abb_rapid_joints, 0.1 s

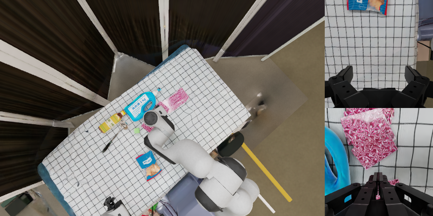R joints 6 26 2 -119 -4 145 56, 587 -163 71, 2 -2 -100, -100 -2 -2, 1. L joints -1 -42 0 -154 1 112 46, 325 248 309, 0 1 -100, -100 3 0, 85. Camera 508 -176 1351, 8 -6 -99, -60 -80 0
T_ROB_R: MoveAbsJ [6.2,25.7,2.4,-118.8,-3.9,145.3,55.6], vmax, fine, tool0;
T_ROB_R: g_MoveTo 1.3;
T_ROB_L: MoveAbsJ [-0.9,-42.0,0.4,-153.6,0.7,111.6,45.9], vmax, fine, tool0;
T_ROB_L: g_MoveTo 85.0;

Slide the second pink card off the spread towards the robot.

T_ROB_R: MoveAbsJ [4.2,26.4,3.2,-117.6,-2.3,144.0,52.5], vmax, fine, tool0;
T_ROB_R: g_MoveTo 0.1;
